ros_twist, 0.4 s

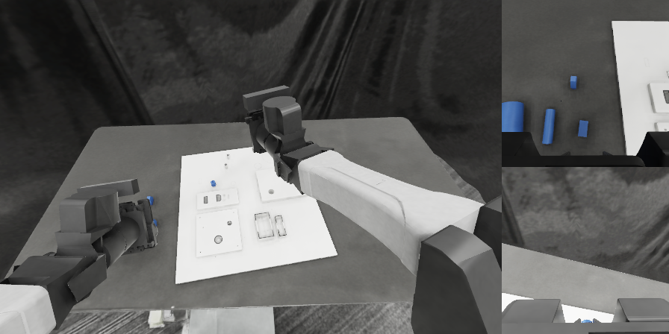R 575 -44 134, 90 27 -35, 29 -96 1, 12. L 353 234 54, 69 7 -72, 11 -99 0, 37. Camera 157 -11 544, 61 -2 -79, -6 -100 -2

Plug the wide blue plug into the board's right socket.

right_twist: {linear: {x: 0.052, y: 0.114, z: -0.012}, angular: {x: 0.01, y: 0.01, z: 0.19}}
right_gripper: {position: 0.000}
left_twist: {linear: {x: 0.001, y: 0.001, z: -0.001}, angular: {x: -0.01, y: 0.00, z: 0.00}}
left_gripper: {position: 0.037}
